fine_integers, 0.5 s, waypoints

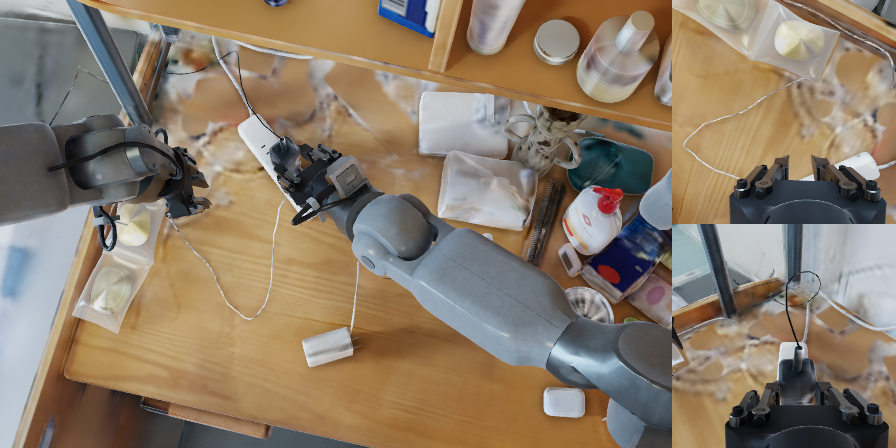R 560 144 64, 44 61 -66, 81 -59 0, 38. L 462 233 109, 19 -19 -96, 90 42 10, 27. Camera 119 -39 1332, 27 7 -96, 24 -97 0
55990,14422,6383,-22838,-11628,-10297,3760,46167,23324,10894,15512,24124,-843,2714

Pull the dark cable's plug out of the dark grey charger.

55976,14162,5995,-22972,-11654,-10232,0,48958,20612,13473,11239,23520,-2157,2666
